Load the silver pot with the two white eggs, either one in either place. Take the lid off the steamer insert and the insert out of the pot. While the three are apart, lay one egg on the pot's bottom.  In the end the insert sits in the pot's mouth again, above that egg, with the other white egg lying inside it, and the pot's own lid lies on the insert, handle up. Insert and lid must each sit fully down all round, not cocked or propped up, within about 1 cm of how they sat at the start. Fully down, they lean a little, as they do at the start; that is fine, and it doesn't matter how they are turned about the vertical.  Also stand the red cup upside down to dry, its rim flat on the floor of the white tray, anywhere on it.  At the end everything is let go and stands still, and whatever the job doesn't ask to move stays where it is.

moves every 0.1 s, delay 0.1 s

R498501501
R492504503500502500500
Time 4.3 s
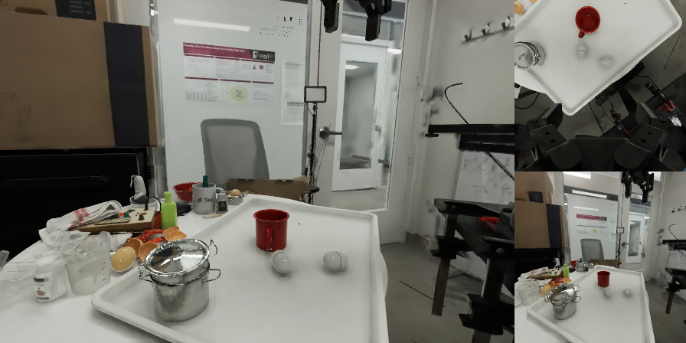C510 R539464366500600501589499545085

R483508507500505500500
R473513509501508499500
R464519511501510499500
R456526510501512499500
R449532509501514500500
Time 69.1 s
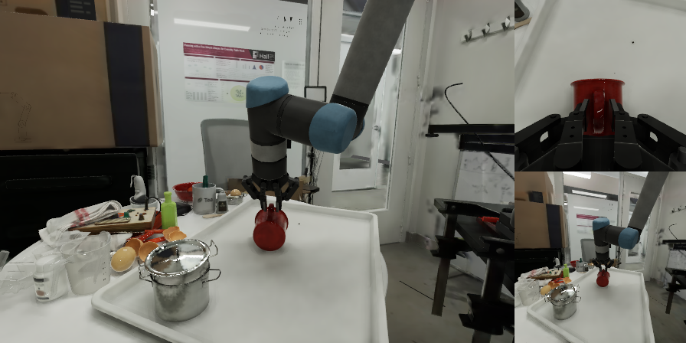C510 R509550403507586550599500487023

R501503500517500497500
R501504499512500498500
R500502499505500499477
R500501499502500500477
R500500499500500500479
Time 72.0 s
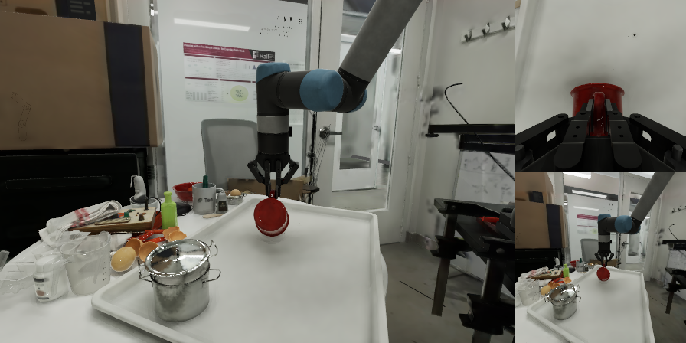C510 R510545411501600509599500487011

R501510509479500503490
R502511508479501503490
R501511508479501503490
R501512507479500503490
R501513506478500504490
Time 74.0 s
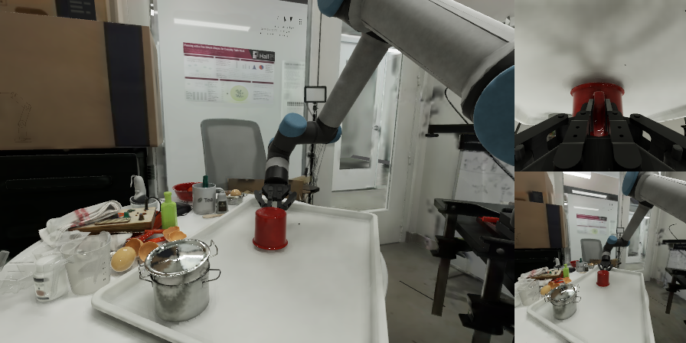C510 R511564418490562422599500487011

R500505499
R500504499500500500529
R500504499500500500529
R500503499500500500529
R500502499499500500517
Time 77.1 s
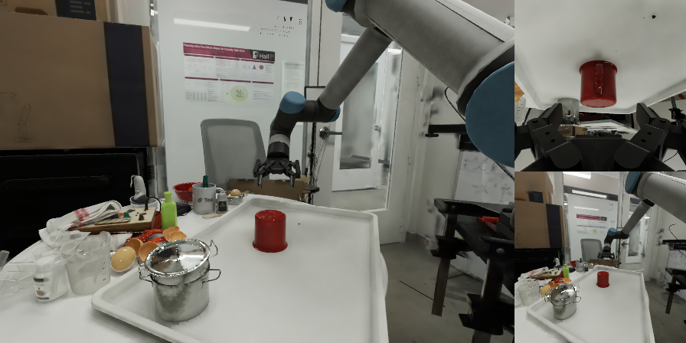C510 R513546434489561422599500486084

done
